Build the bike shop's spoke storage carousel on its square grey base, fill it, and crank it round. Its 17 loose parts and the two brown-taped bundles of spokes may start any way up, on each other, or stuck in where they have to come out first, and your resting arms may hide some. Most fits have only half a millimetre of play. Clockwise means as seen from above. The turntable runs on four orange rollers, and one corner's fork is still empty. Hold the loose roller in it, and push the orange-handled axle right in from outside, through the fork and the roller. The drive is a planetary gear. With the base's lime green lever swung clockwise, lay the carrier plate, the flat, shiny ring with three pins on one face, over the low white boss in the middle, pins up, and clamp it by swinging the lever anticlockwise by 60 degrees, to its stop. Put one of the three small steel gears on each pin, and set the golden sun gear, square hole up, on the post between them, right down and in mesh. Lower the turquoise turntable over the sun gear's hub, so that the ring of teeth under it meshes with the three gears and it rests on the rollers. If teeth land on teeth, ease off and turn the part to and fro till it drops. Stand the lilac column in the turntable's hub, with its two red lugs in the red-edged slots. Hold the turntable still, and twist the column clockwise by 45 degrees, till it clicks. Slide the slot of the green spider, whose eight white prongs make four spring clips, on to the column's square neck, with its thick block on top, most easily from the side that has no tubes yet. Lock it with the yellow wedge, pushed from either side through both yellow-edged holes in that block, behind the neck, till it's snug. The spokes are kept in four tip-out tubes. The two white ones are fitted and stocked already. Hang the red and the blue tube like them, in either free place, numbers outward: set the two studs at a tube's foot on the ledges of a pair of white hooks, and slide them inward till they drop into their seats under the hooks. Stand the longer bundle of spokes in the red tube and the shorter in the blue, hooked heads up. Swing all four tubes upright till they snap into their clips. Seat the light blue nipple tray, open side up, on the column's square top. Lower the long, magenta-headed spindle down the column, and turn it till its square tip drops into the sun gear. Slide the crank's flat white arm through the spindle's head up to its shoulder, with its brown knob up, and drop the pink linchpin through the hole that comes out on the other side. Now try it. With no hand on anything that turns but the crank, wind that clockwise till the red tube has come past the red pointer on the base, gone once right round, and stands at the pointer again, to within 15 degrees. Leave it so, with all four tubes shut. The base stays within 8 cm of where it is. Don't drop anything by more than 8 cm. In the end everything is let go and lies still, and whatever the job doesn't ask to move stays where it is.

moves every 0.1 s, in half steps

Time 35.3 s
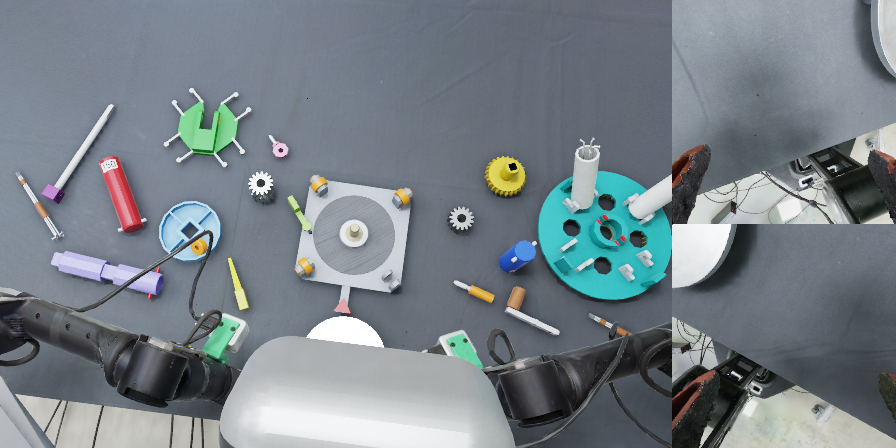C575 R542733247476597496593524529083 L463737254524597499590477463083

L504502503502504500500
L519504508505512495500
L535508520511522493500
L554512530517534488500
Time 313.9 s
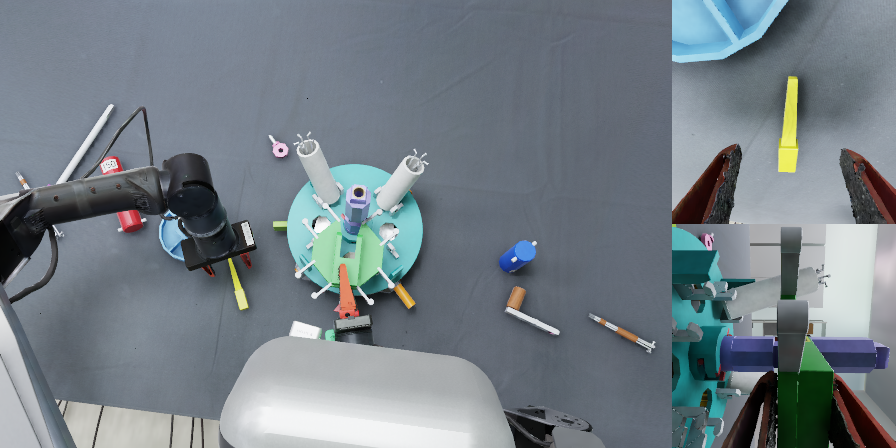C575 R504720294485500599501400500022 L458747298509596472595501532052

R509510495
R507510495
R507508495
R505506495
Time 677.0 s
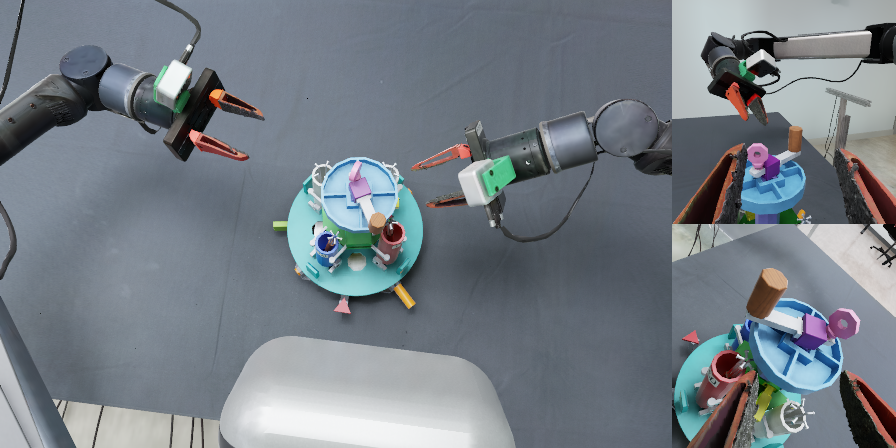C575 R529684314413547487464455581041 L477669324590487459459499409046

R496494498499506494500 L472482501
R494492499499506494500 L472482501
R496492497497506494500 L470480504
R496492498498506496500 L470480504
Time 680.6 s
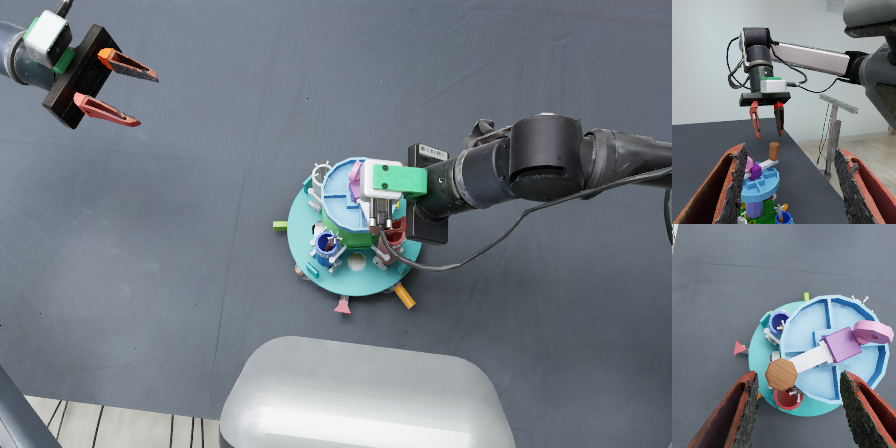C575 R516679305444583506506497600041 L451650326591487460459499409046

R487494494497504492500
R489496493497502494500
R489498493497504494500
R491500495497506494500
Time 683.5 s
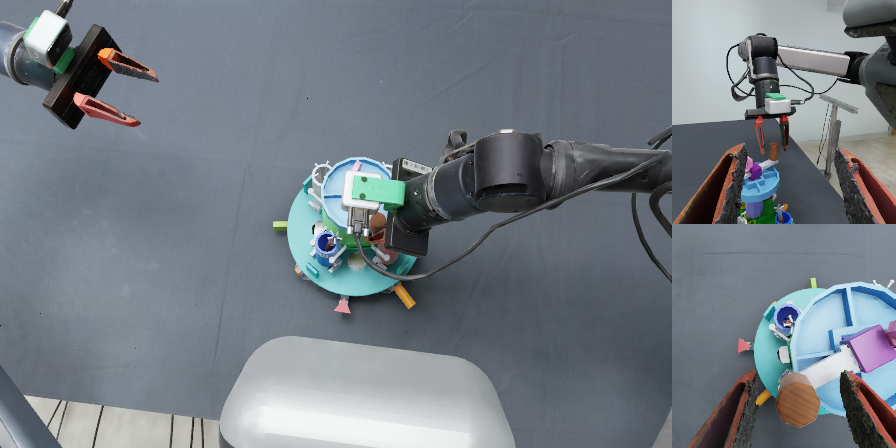C575 R513687303450587505511500599041 L451650326591487460459499409046

R502508498
R502508498
R502504500
hold
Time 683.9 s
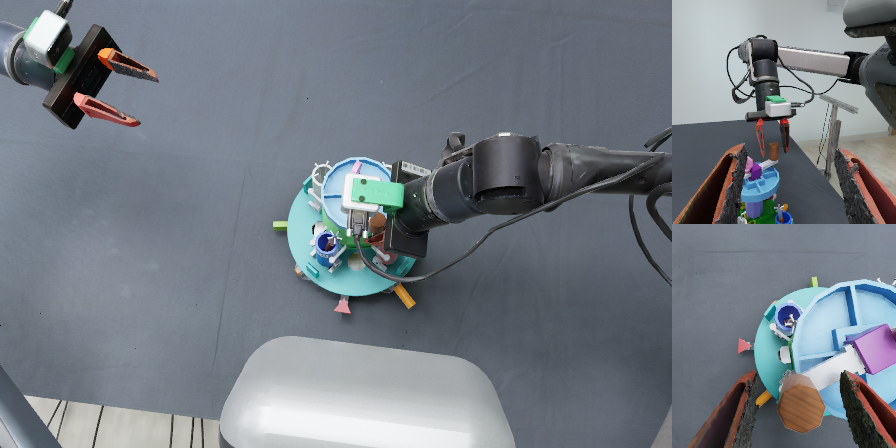C575 R513688303450587505511500599041 L451650326591487460459499409046

hold
hold
R502500500500502500468
R502500500500500500468
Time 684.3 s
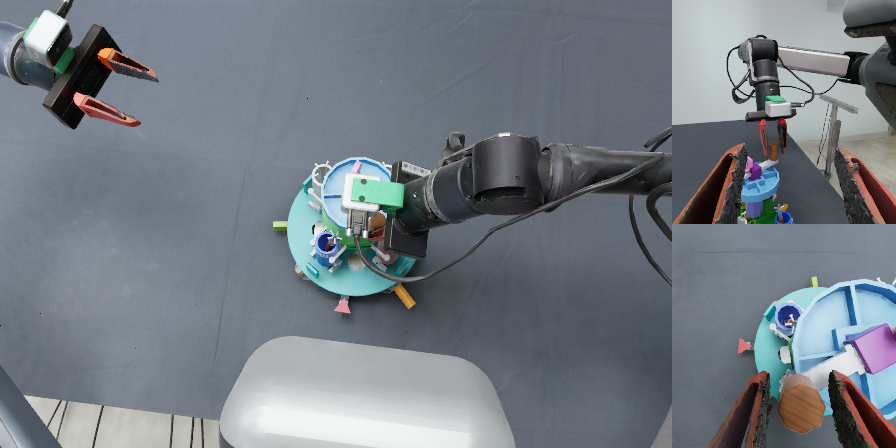C575 R513688303450587505512501599029 L451650326591487460459499409046

R502500500502500500480
R500500500500500500490
R500500500500500500490
R502500502500500500490
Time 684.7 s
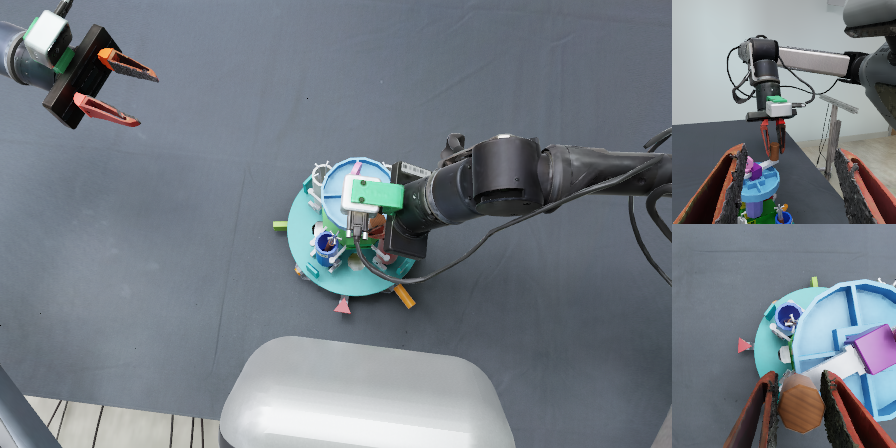C575 R513688302451587506511500599021 L451650326591487460459499409046

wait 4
R490500497
R477500493
R475500493
R467500494
R464500498
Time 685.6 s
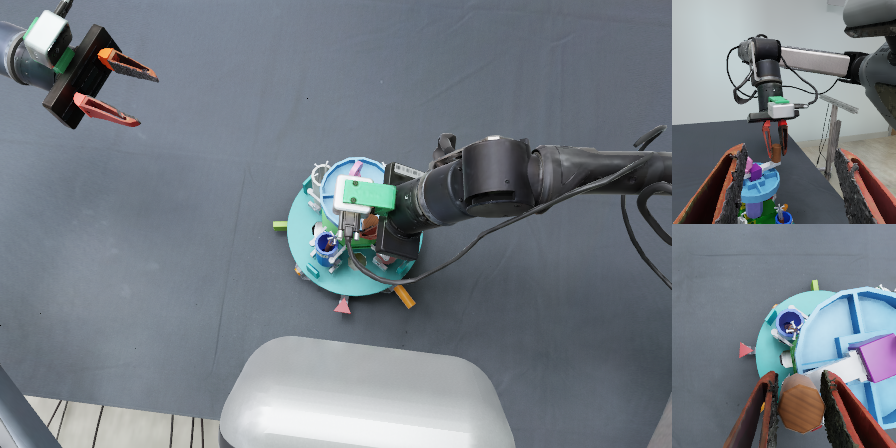C575 R511688302451587506512500599021 L451650326591487460459499409046

R460500499
R456502499
R464502500
R467502508
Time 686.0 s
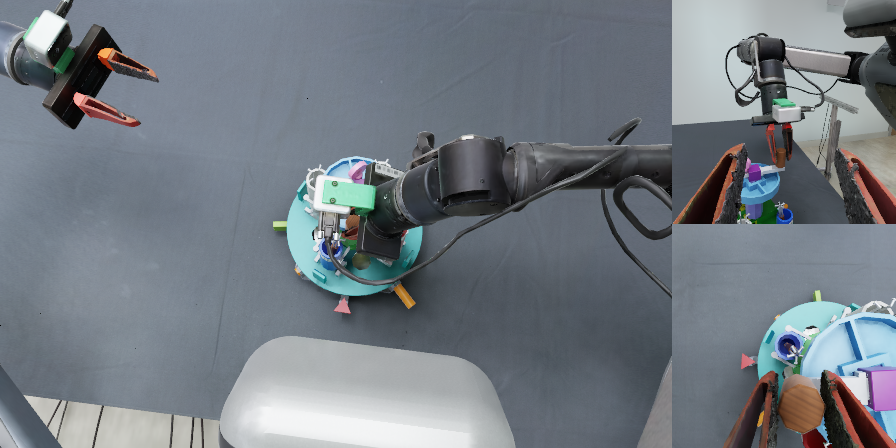C575 R505688302451587505512501599021 L451650326591487460459499409046

R465502514
R462502519
R462502521
R470502520
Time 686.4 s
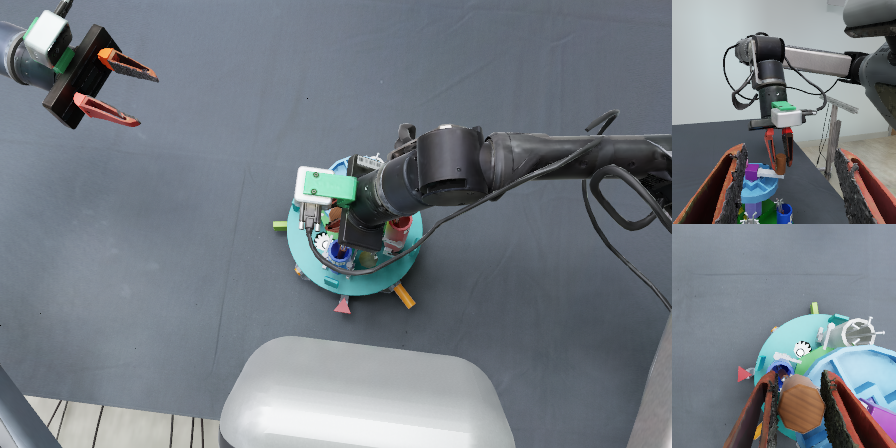C575 R499688305451587505512501599021 L451650326591487460459499409046

R475502523
R477502529
R478502533
R482502532
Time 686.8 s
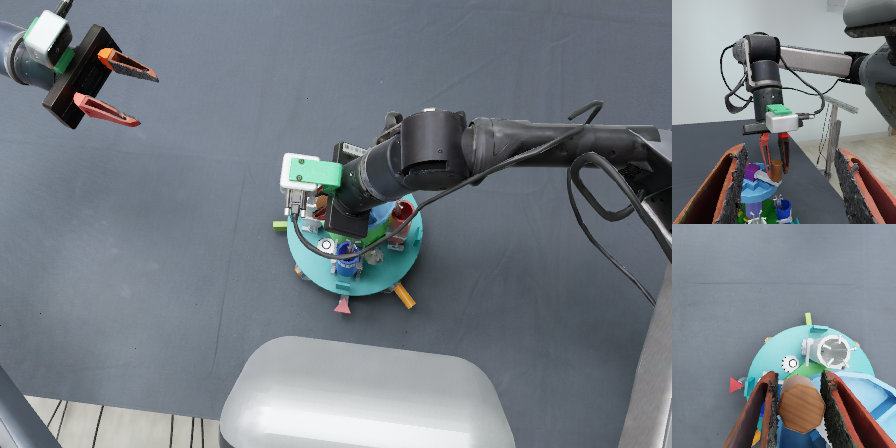C575 R495688309450587504511501599021 L451650326591487460459499409046

R484502530
R490502531
R494502535
R498502536
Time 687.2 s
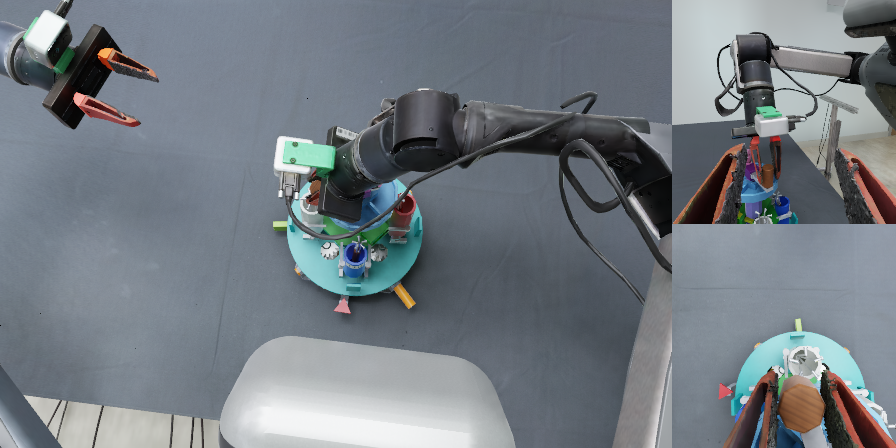C575 R494688313450587504511501599021 L451650326591487460459499409046

R501502538
R500502536
R506502535
R512502533
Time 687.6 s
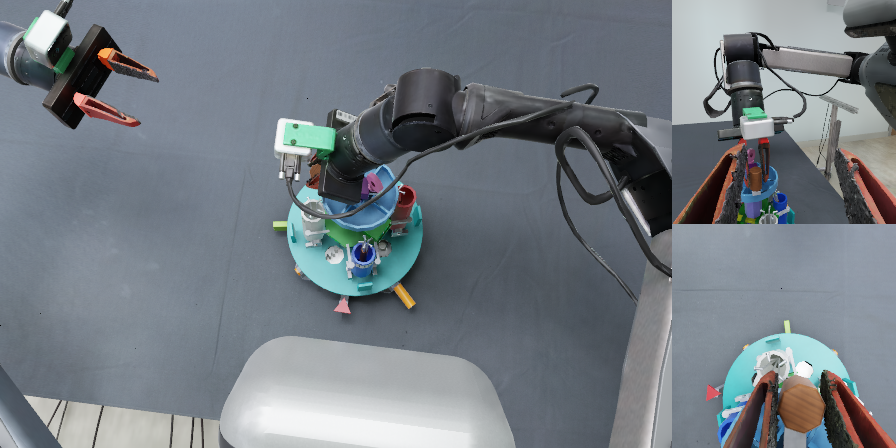C575 R494688319450586504511501599021 L451650326591487460459499409046

R518502534
R520502534
R520502534
R528502531
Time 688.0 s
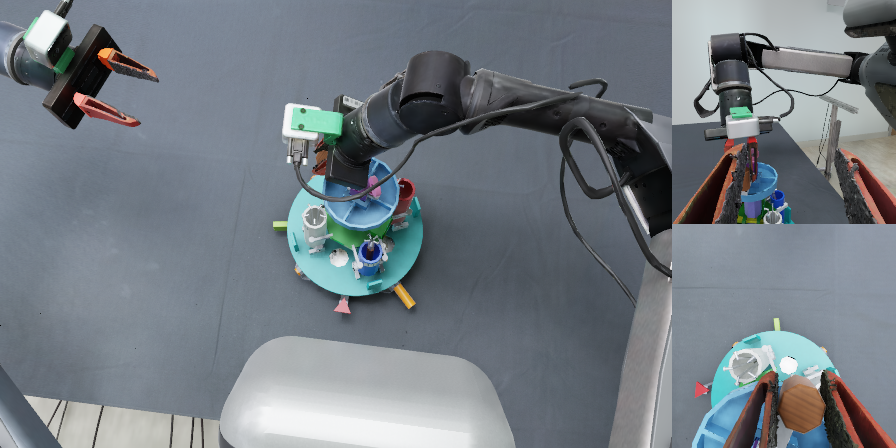C575 R496688324449586504510501599021 L451650326591487460459499409046

R532502528
R537502526
R546502531502506498490
R548502530502506498490
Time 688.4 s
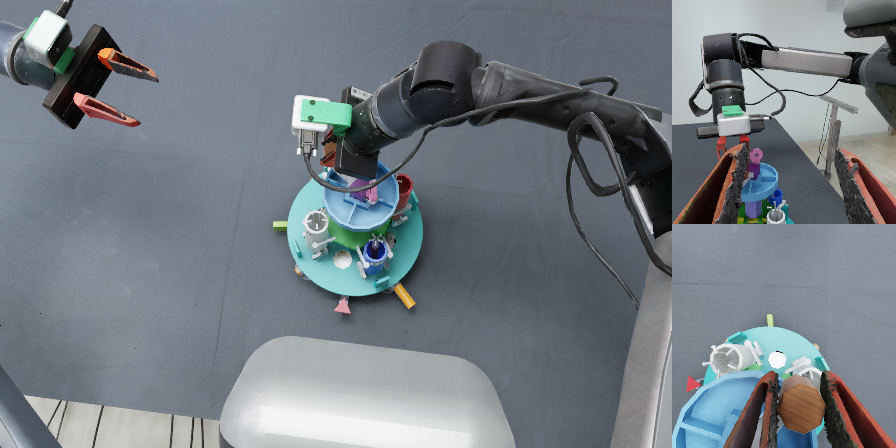C575 R498687326449586504509501600021 L451650326591487460459499409046

R551504522502506498490
R550504514
R547504508
R547504506
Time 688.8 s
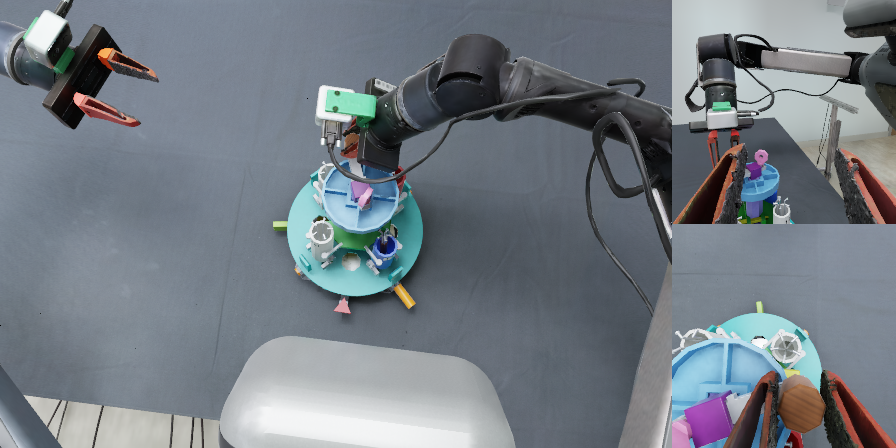C575 R506687329449586507511499599021 L451650326591487460459499409046

R543504503
R542504497
R539504489
R540504485
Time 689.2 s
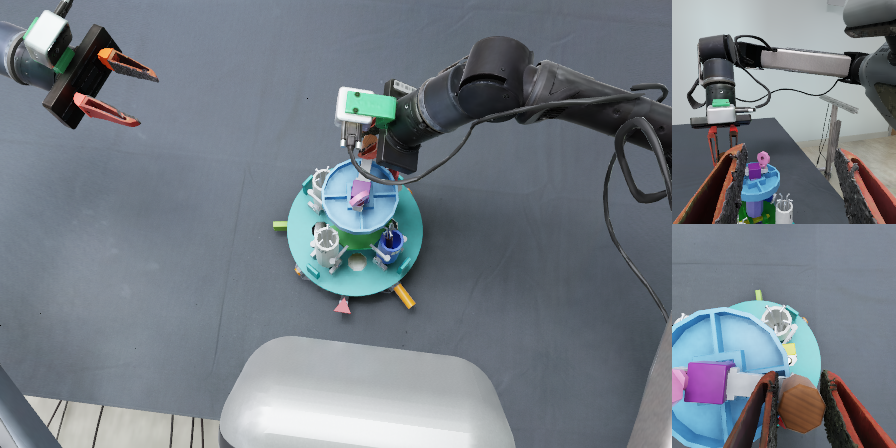C575 R511687329449586507511499599021 L451650326591487460459499409046

R540504485
R537502485
R530502480
R527502477
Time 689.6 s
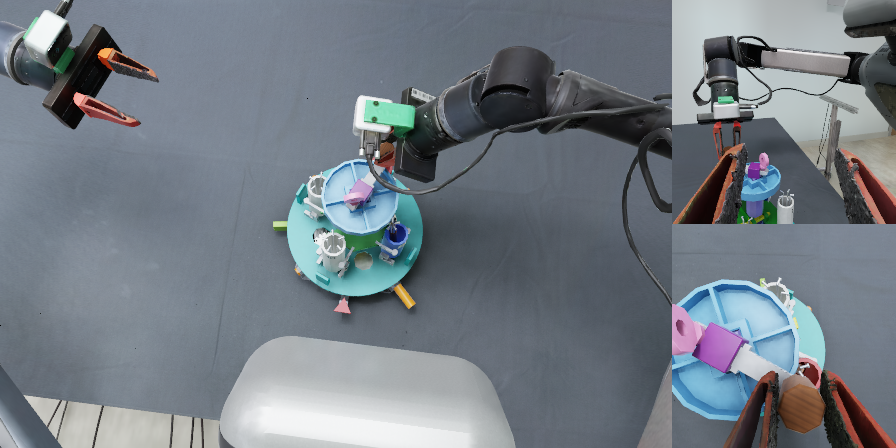C575 R516687326449586507511499599021 L451650326591487460459499409046

R527502473
R525502471
R523502473
R514502470
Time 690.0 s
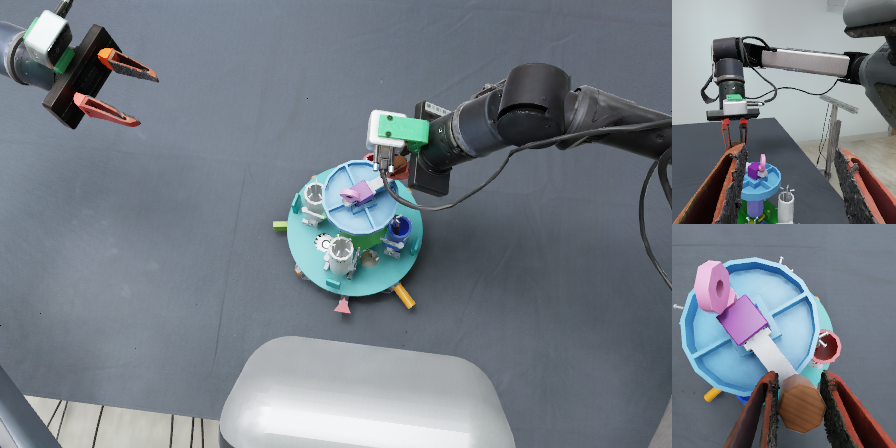C575 R520688321449586507512499599021 L451650326591487460459499409046

R510502467
R506502463
R504502463
R502502464
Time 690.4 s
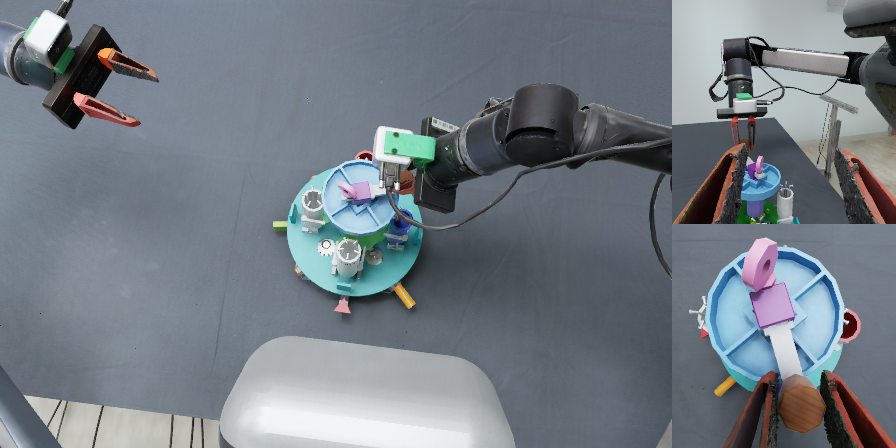C575 R522688316450586508512498599021 L451650326591487460459499409046

R494502465
R488502465
R485502462
R483502460
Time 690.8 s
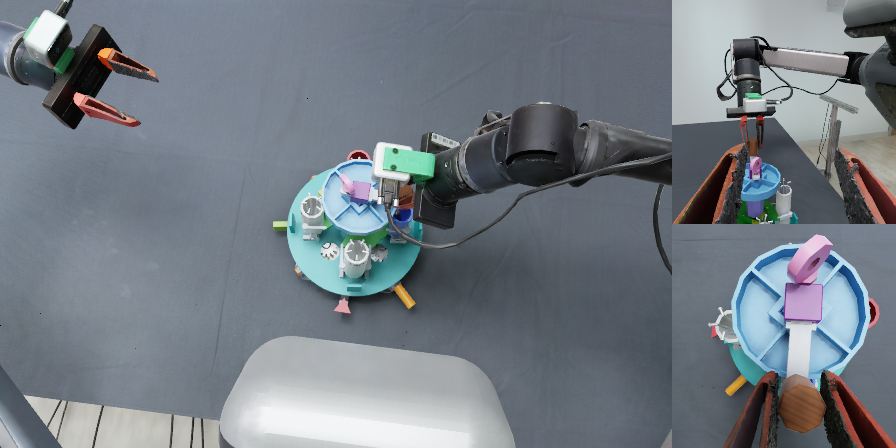C575 R521688311450586508514498599021 L451650326591487460459499409046

R481502462
R476502467
R472502471
R466500470
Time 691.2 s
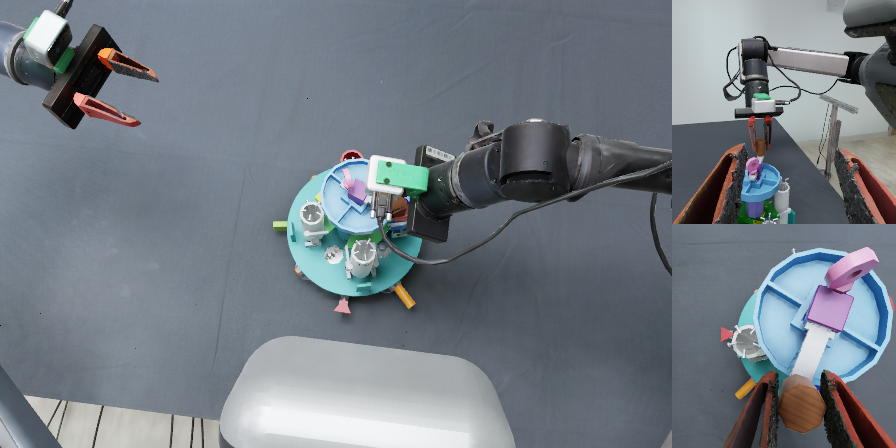C575 R519688308451586509515498599021 L451650326591487460459499409046

R462502466498494500490
R462502468498494500490
R459502475498494500490
R455502479
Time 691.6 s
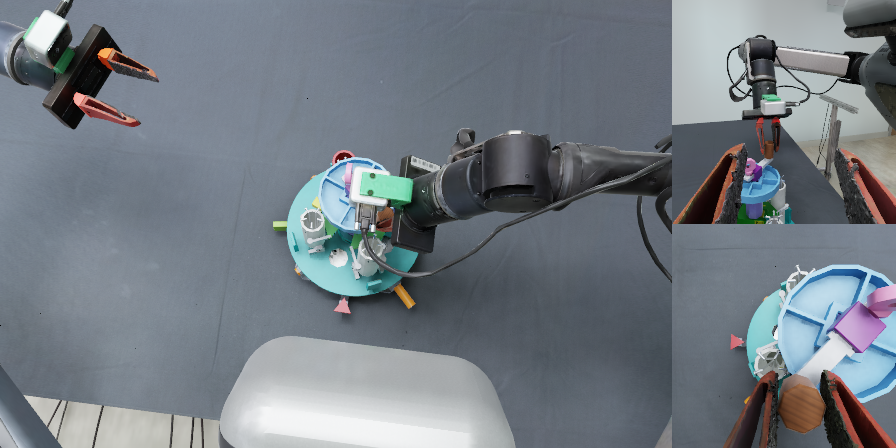C575 R515688304451587508514499599021 L451650326591487460459499409046

R453502482
R452502484
R456502485
R457502493
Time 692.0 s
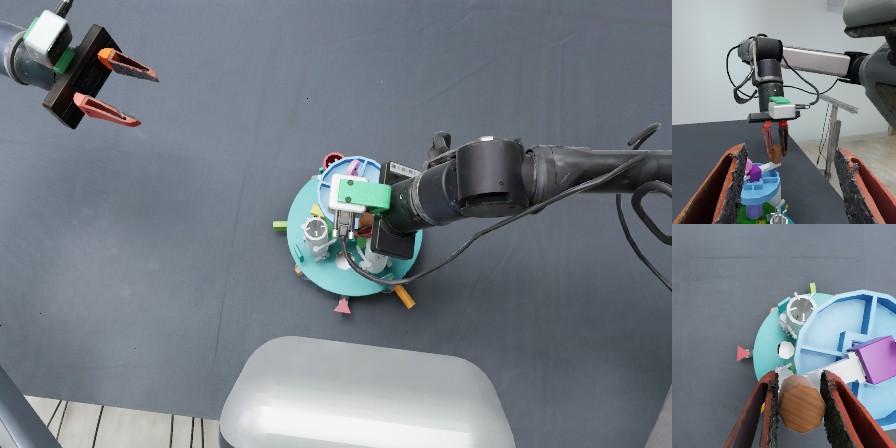C575 R509688303451587507513499599021 L451650326591487460459499409046

R456502501
R454502506
R457502509
R463502513
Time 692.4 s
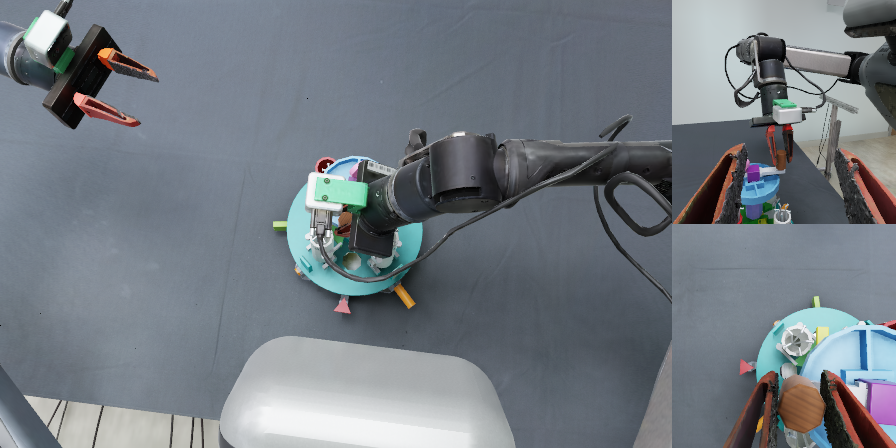C575 R502688303451587505511500599021 L451650326591487460459499409046

R468504518
R471502524
R473502527
R473502527
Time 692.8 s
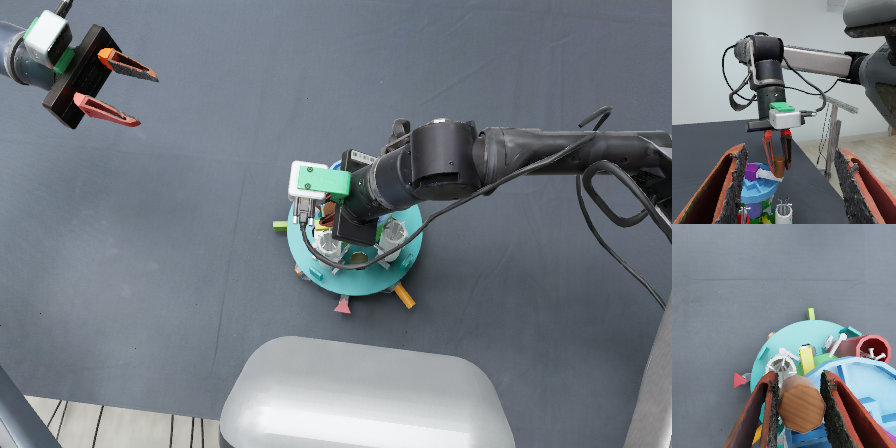C575 R498688307450587505511501599021 L451650326591487460459499409046

R477502527
R483502528
R488502532
R490502535
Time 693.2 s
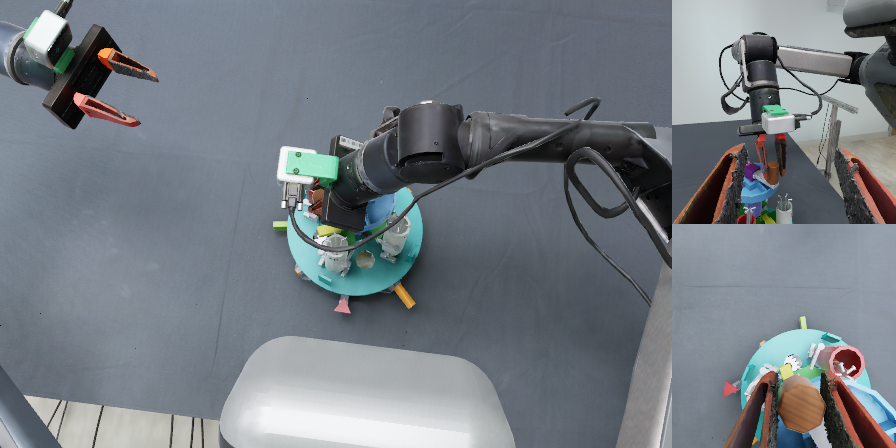C575 R495688311450586505511501599021 L451650326591487460459499409046

R490502535
R492502533
R500502532
R504502534
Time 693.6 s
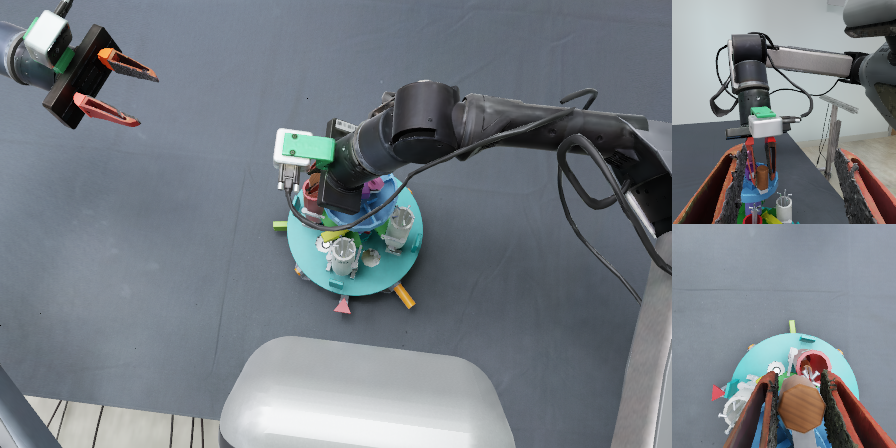C575 R494688316450586505511501599021 L451650326591487460459499409046

R509502537
R511502537
R510502535
R516502530
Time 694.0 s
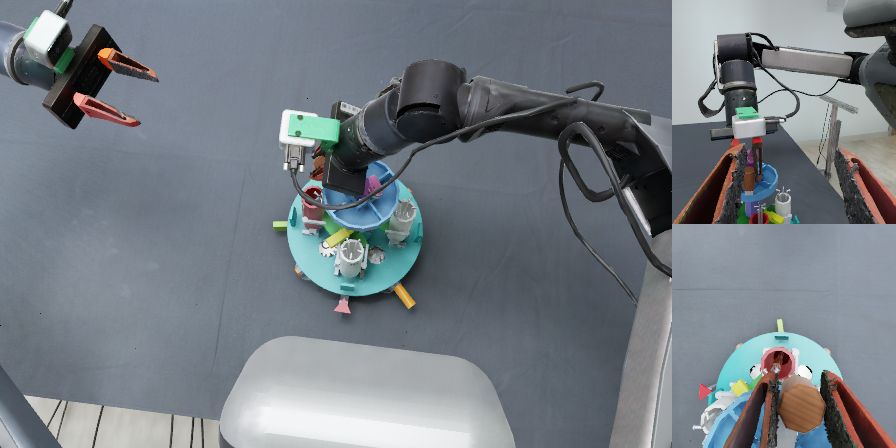C575 R495688322449586505511501599021 L451650326591487460459499409046

R521502528
R526502529
R532502532
R532502530
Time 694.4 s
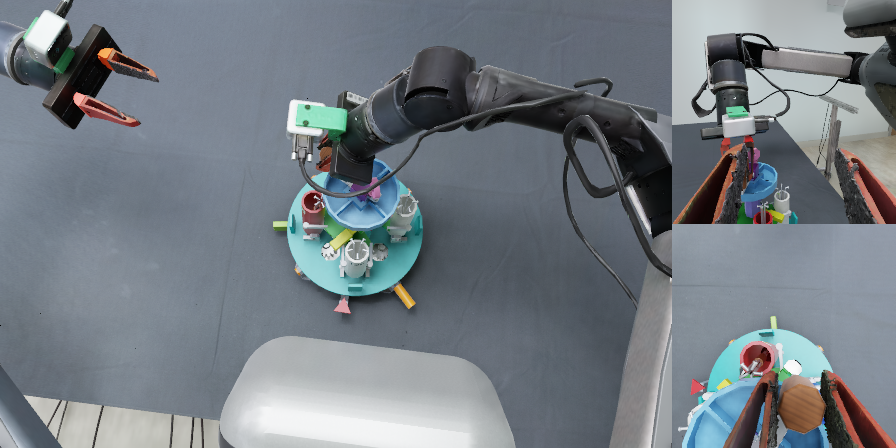C575 R497687325449586504509501600021 L451650326591487460459499409046

R538502528
R545502523
R549502520
R553502518500506496490
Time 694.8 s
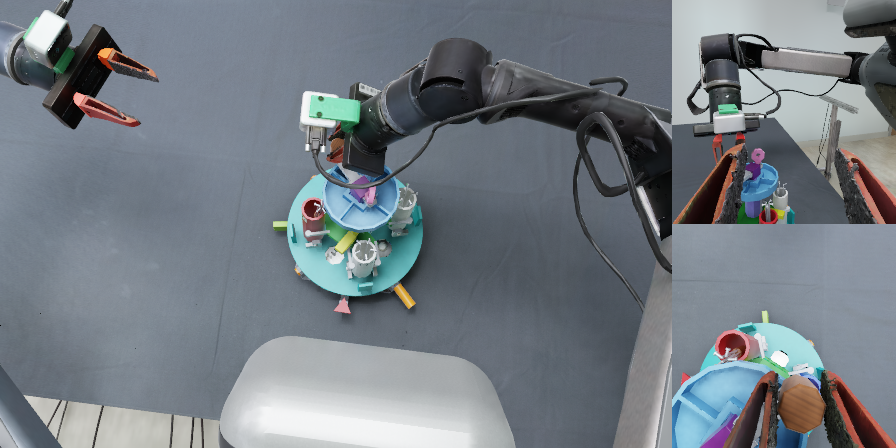C575 R501687328448585506510499600021 L451650326591487460459499409046

R552504516500506496490
R549504506
R546504498
R544502495
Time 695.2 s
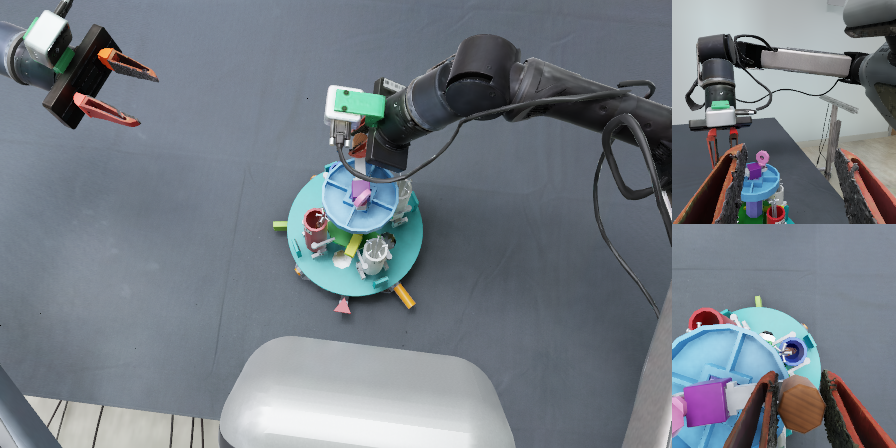C575 R508687329449586507512499599021 L451650326591487460459499409046

R543502493
R539504491
R537504485
R534502480
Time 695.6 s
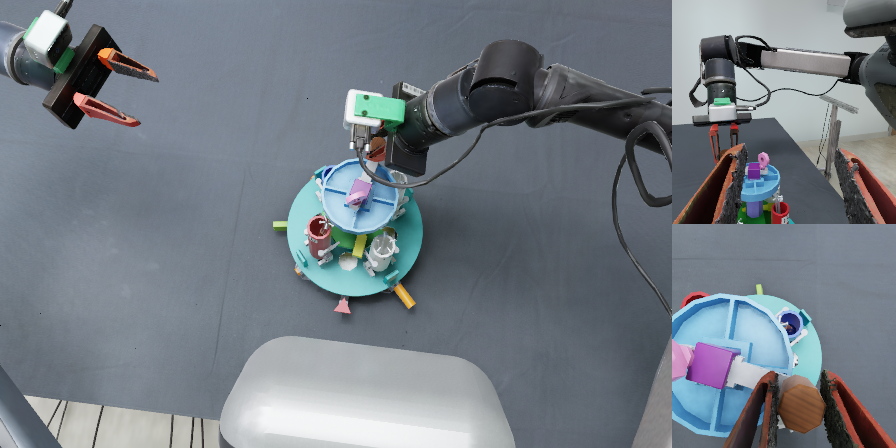C575 R513687328449586507512499599021 L451650326591487460459499409046

R534502478
R530502478
R526502479
R520502485
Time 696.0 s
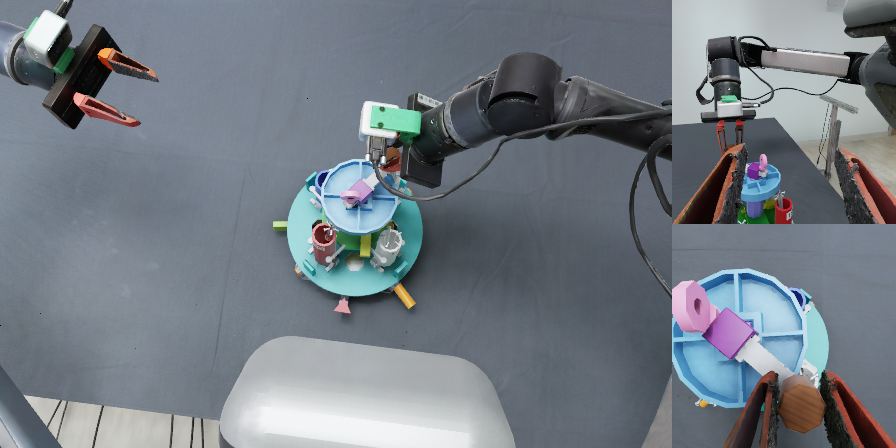C575 R518687324449586507512499599021 L451650326591487460459499409046

R516502484
R514502482
R512502480
R510502481
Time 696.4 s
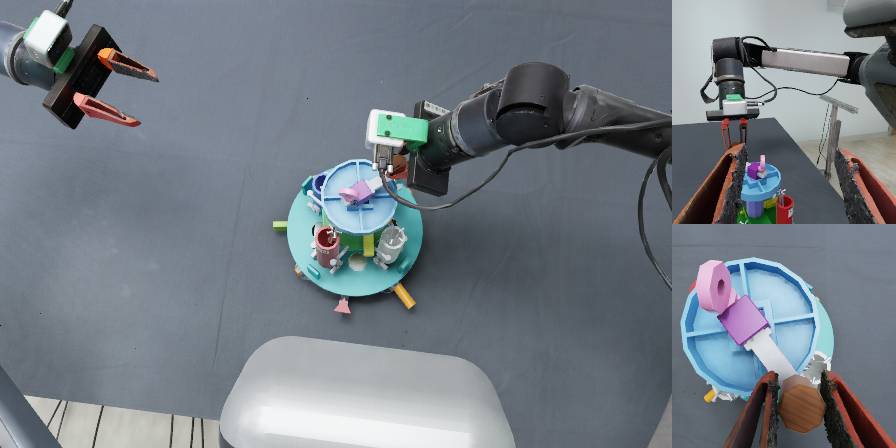C575 R520687322449586507512499599021 L451650326591487460459499409046

R510502481
R508502481
R508502483
R506502485
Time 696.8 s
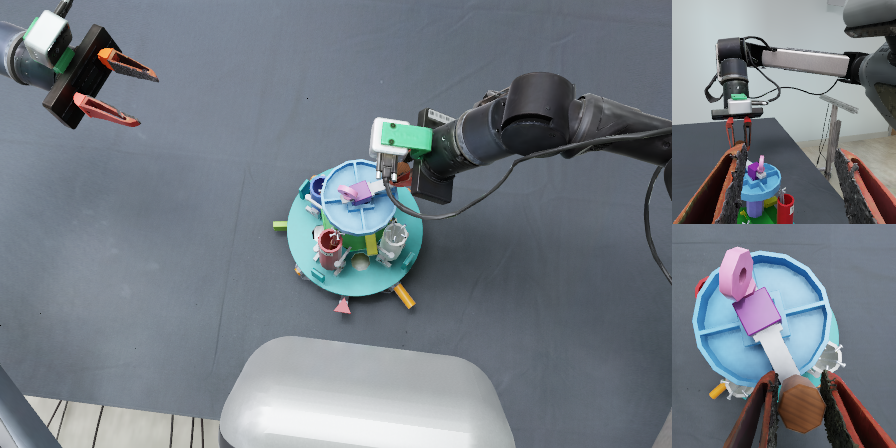C575 R521687319450586507512499599021 L451650326591487460459499409046

R506502487
R505502487
R505502487
R502502486
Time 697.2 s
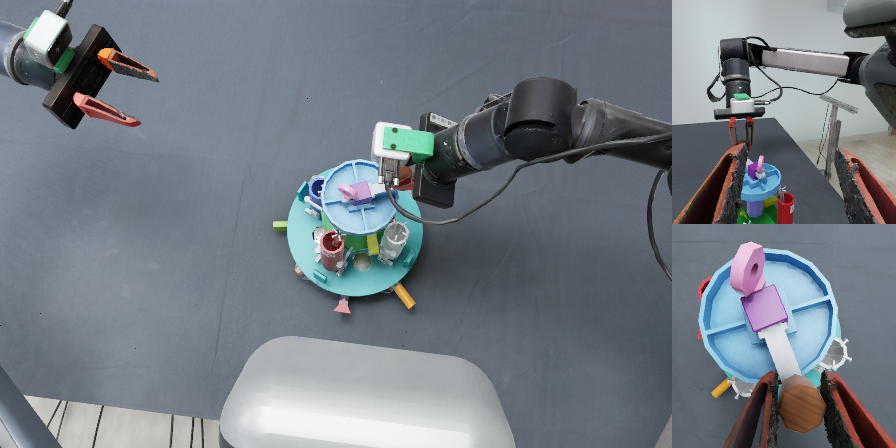C575 R521688318450586507512498599021 L451650326591487460459499409046

R502502486
R502502486
R502502484
R500502484
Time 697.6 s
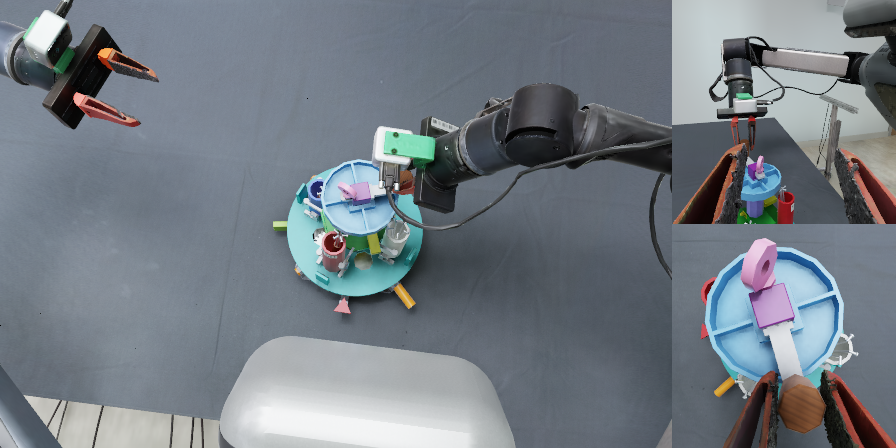C575 R521688317450586508512498599021 L451650326591487460459499409046

R500502484
R500502484
R500502484
R500502486
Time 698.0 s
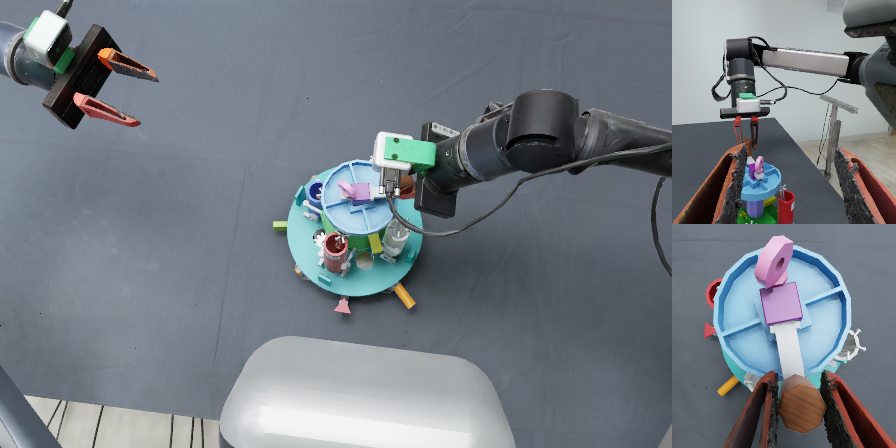C575 R522688315450586508512498599021 L451650326591487460459499409046

R499502490
R499502490
R499502490
R499502492
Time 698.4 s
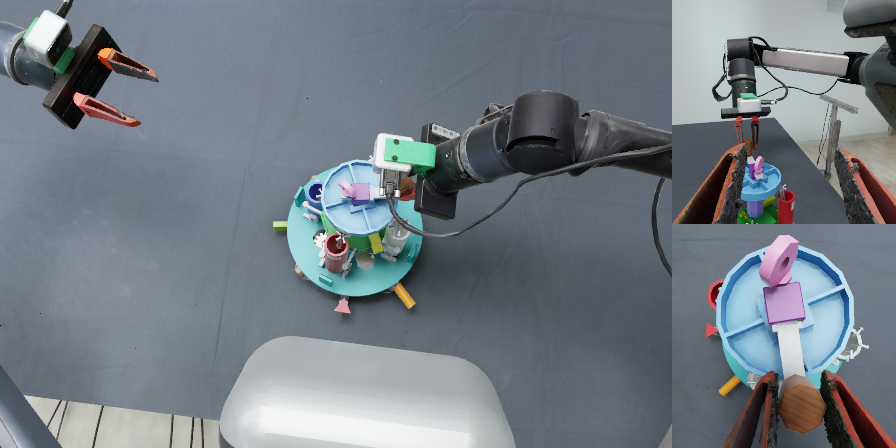C575 R522688315450586508512498599021 L451650326591487460459499409046

R499502494
R500502496
hold
hold
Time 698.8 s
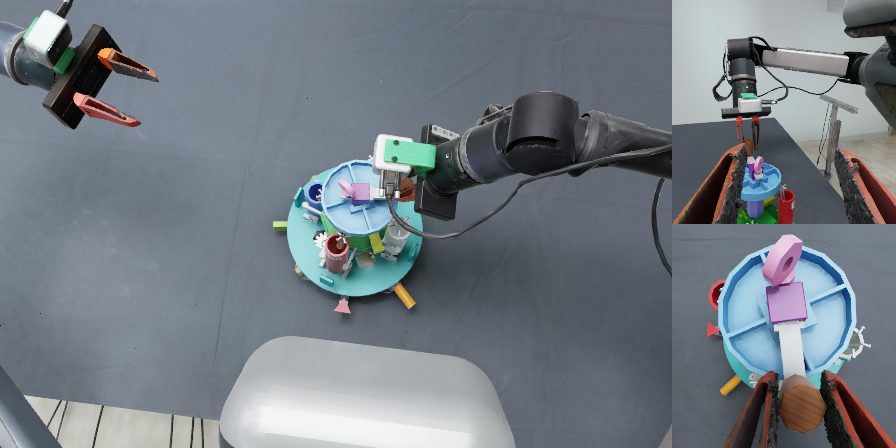C575 R522688315450586507512499599021 L451650326591487460459499409046

R496500486
R493500475
R493502475
R489502479
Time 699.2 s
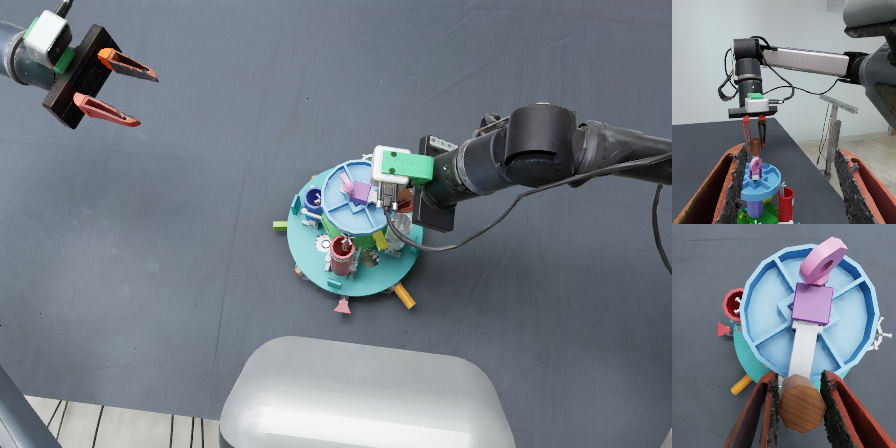C575 R521688310450587507513500599021 L451650326591487460459499409046

R486502482
R481500476
R477502475
R479502480
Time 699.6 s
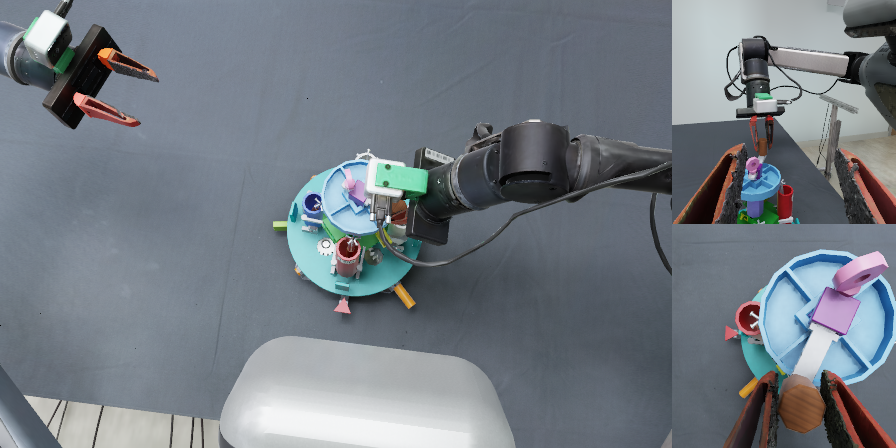C575 R519688307451587507514499599021 L451650326591487460459499409046

R474502483
R468502486
R462502483
R457500479
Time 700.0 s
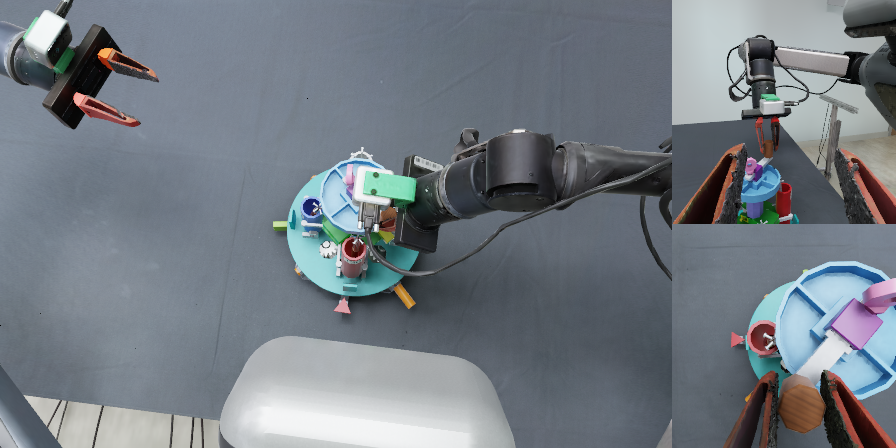C575 R515688304451587508514499599021 L451650326591487460459499409046

R460500483
R458502489
R457502495
R454500500
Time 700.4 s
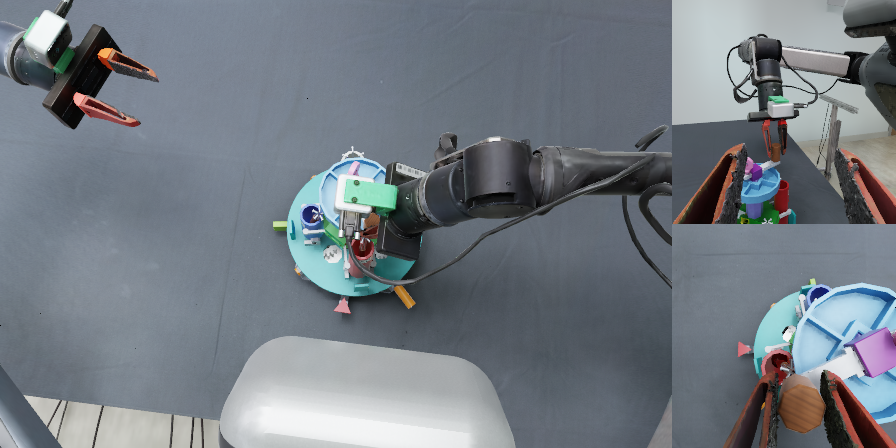C575 R510688302451587507513500599021 L451650326591487460459499409046

R454500502
R456502501
R459502509
R458502515
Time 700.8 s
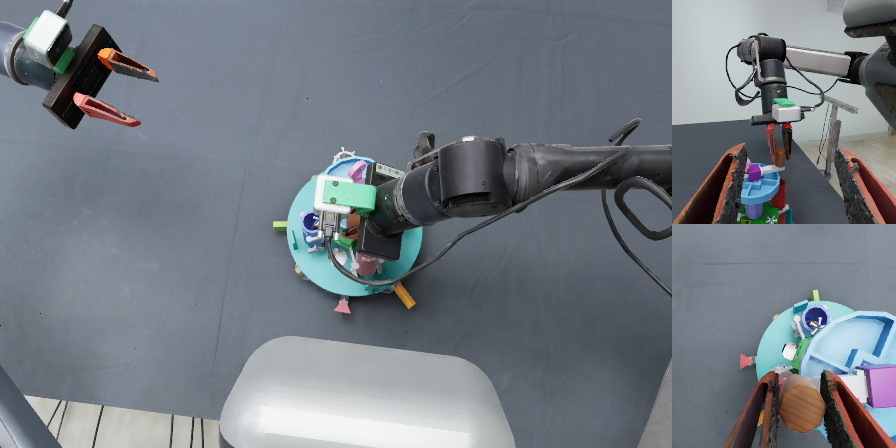C575 R505688302452587506513500599021 L451650326591487460459499409046

R458502519
R458502521
R462502523
R469502528
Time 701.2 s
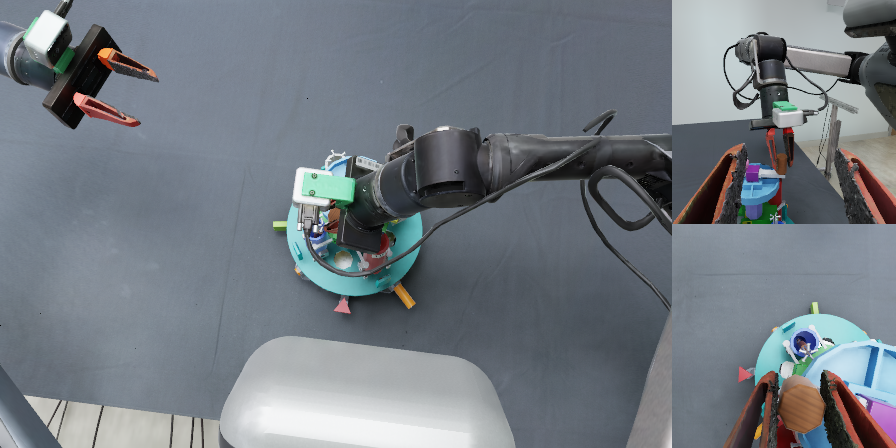C575 R500688304451587505512501599021 L451650326591487460459499409046

R474502535
R477500539
R477502543
R481502541
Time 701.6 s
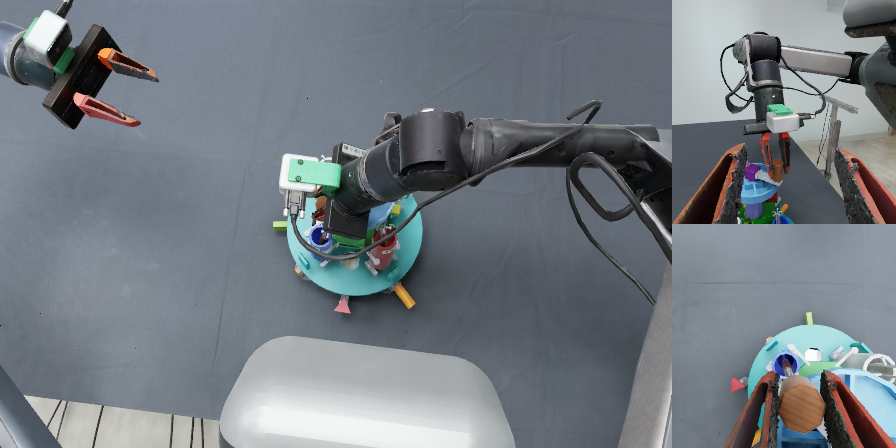C575 R495688309451587504511502599021 L451650326591487460459499409046

R487500542
R493500545
R496500549
R498500551
